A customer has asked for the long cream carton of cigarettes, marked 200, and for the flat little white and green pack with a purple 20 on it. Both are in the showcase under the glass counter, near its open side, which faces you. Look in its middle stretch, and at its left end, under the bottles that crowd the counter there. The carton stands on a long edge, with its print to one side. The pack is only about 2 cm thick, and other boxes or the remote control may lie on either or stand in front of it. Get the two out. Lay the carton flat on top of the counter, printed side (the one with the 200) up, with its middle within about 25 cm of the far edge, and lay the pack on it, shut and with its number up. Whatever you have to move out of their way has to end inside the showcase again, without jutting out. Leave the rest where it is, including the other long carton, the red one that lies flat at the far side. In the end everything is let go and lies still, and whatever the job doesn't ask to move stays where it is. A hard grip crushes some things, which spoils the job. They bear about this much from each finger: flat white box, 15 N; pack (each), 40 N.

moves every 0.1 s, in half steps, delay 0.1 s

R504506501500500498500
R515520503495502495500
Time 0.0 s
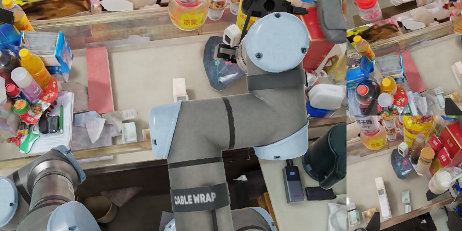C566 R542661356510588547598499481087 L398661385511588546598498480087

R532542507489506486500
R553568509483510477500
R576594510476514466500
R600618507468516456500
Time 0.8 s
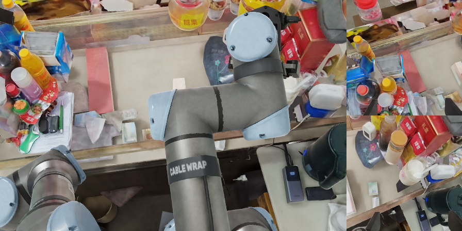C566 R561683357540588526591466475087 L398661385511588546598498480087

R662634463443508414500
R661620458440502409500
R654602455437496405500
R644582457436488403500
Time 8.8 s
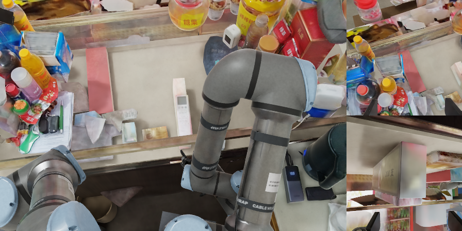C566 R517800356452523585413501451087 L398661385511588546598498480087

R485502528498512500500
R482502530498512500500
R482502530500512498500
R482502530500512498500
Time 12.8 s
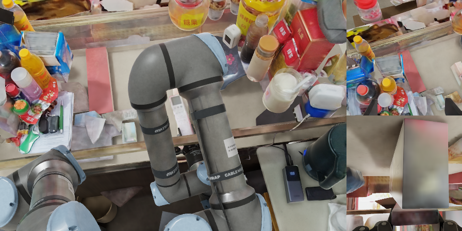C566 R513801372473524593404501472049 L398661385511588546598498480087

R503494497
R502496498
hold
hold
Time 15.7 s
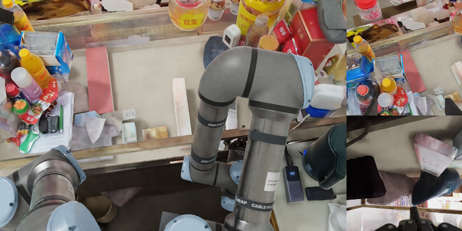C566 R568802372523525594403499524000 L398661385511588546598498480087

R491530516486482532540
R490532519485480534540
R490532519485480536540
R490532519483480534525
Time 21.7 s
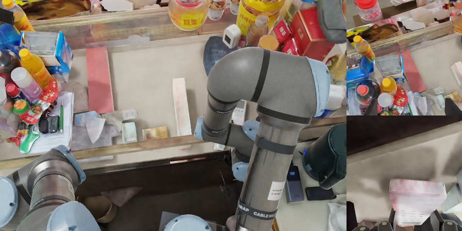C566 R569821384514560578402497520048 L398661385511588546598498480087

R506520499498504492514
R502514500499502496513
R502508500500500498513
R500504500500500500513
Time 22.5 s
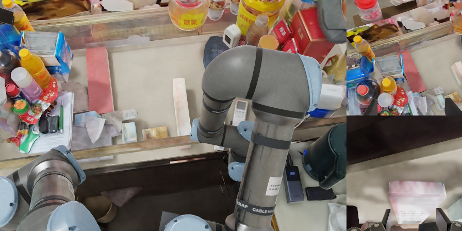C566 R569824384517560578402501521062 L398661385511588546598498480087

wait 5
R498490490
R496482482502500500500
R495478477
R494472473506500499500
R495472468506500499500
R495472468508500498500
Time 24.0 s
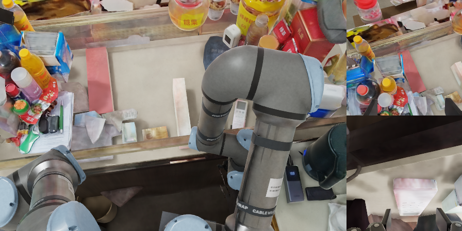C566 R568818377518557580402500521062 L398661385511588546598498480087

R495482475508498498516
R495484477506498499516
R495486478506498499516
R498488480506500499516
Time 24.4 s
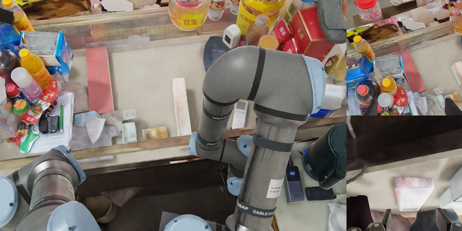C566 R567817374517554582402500520068 L398661385511588546598498480087

R498488482504500499510
R498490482504500499500
R497492484
R497492486
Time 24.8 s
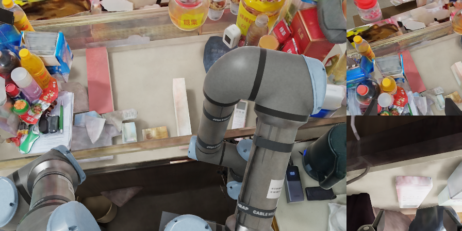C566 R567815372518553583402500520077 L398661385511588546598498480087

R498492488504498499500
R498494488
R498494490
R498496490
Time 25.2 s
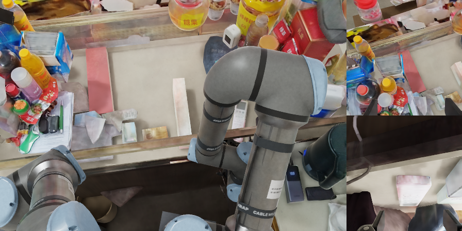C566 R567814370517552584402500520077 L398661385511588546598498480087

R498496490
R498496490
R498496490502500500500
R498496492
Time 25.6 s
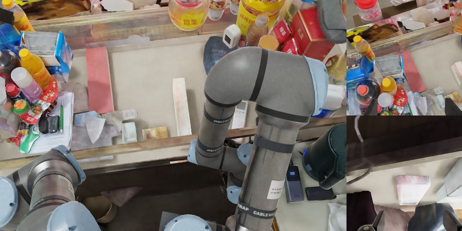C566 R566814369517551584402500520077 L398661385511588546598498480087

R498494492
R498496492
R498496490502500500500
R498496490
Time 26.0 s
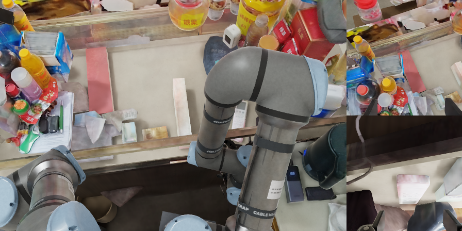C566 R566813369517550585402500520077 L398661385511588546598498480087

R498496490
R500496492
R501498494
R501498496
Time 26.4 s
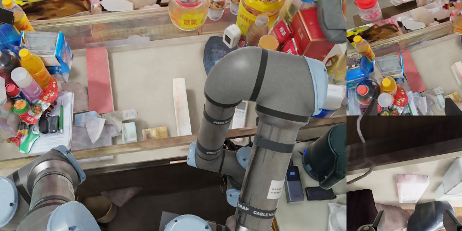C566 R566813368517550585402500520077 L398661385511588546598498480087

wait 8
R492502502502496500500
R470506502506488501500
R439510503511474504500
R403514498515460505500
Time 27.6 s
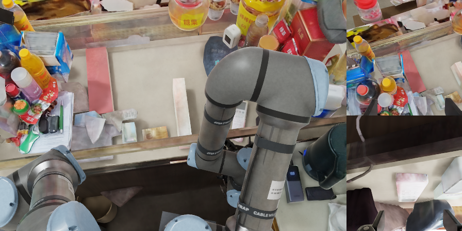C566 R564813368515548586401500517077 L398661385511588546598498480087

R369514489520446508500
R342510476526434507500
R321504458530426508500
R314498441534422505500
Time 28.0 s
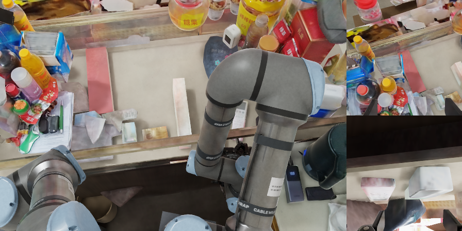C566 R548814367493540591400497493077 L398661385511588546598498480087

R317492427533424503500
R333490417531428502500
R358488418529438502500
R393490431521454502500
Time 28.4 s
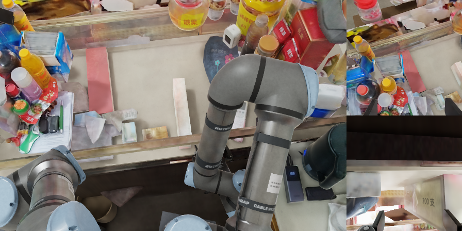C566 R527813359464527589407498463077 L398661385511588546598498480087

R430494451515470501500
R459498470508482500500
R480500482504492499500
R490502490
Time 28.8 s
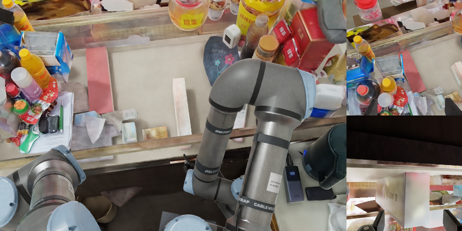C566 R519812353453522585413501451077 L398661385511588546598498480087

R495502495
R497502497
hold
hold
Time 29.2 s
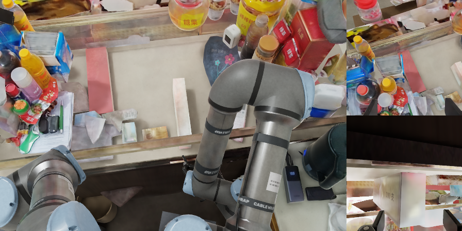C566 R518812353452522585413501451077 L398661385511588546598498480087

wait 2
R495502507500504502500
R489504515500506502500
R482504522502510502500
R479506525502512502500
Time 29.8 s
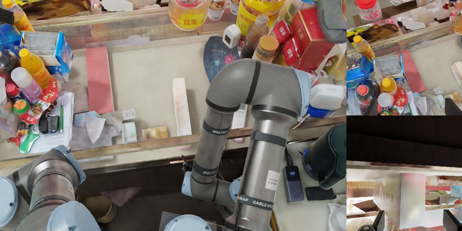C566 R517813354454522586412501452077 L398661385511588546598498480087

R478506529502514502500
R476506530502516502500
R480504533502516502500
R483504534502516502500
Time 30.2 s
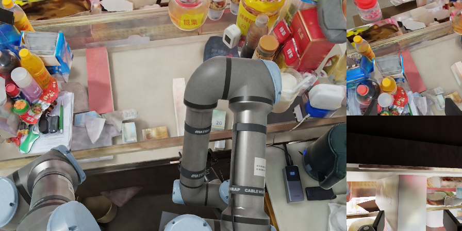C566 R515814357459521589409501458077 L398661385511588546598498480087

R488504537500516502500
R490504539500514502500
R492504539500514500500
R492504540500514500500
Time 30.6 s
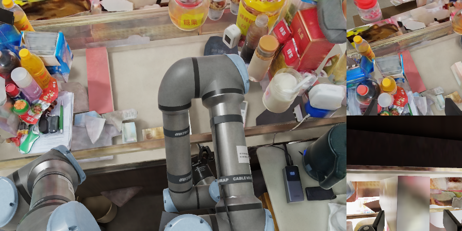C566 R513814362464520591407501464077 L398661385511588546598498480087

R494504540500514500500
R494504540500514500500
R494504540500514500500
R494504540500514500500
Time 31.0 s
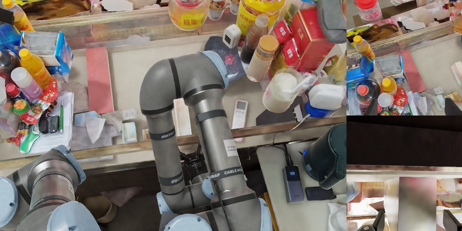C566 R513815366470521593405501469077 L398661385511588546598498480087

R494504540500514500500
R493504542500514502500
R495502534502510502460
R495500526502508502460
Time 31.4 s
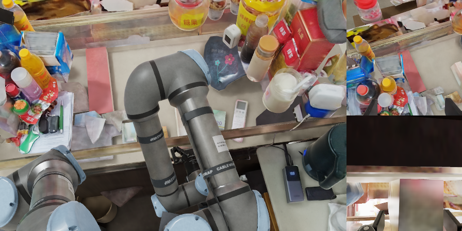C566 R512815371475521595403501475077 L398661385511588546598498480087

R497498515502504502460
R498498509
R497498507500502500460
R499498504500500500460
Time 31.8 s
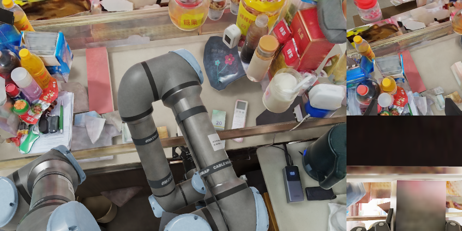C566 R512815372477520595403501476046 L398661385511588546598498480087

R498498502500500500460
R498498502500500500460
R498498502500500500460
hold
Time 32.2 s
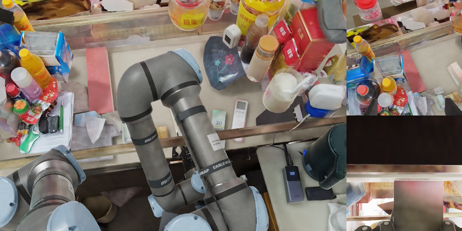C566 R512815373477520595403501477045 L398661385511588546598498480087

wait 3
R503498497503494487490
R505494495507488474490
R507490492512482461490
R509488492514480452490
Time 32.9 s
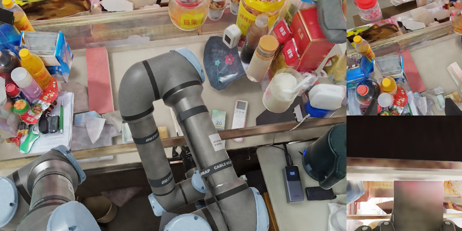C566 R512815372476520595404507474045 L398661385511588546598498480087

R508486490517478447490
R508486490517478445490
R510486488519476443490
R509486486519476443490
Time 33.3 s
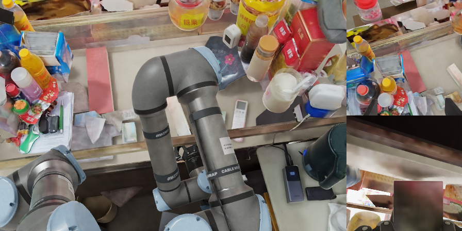C566 R513813371471520594411530467045 L398661385511588546598498480087

R509484486521476444490
R511484483521476444490
R511484483523478446490
R510484481525478446490
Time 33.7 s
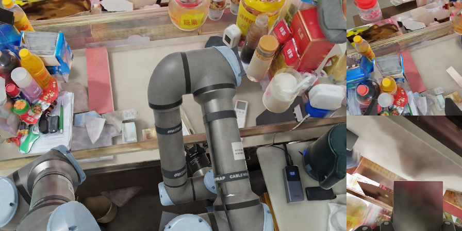C566 R514811370467519592424553462045 L398661385511588546598498480087

R510484479525478446490
R510486479527478445490
R510486479528478447490
R510486478530478447490
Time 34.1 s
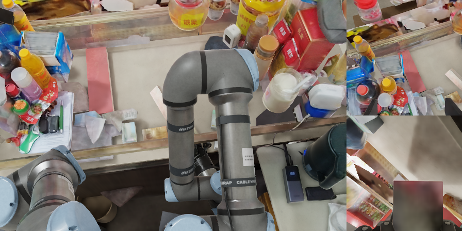C566 R515809367462517591442572462045 L398661385511588546598498480087

R510486479527480453490
R508488482524482458490
R509488484521486465490
R507492486518488472490
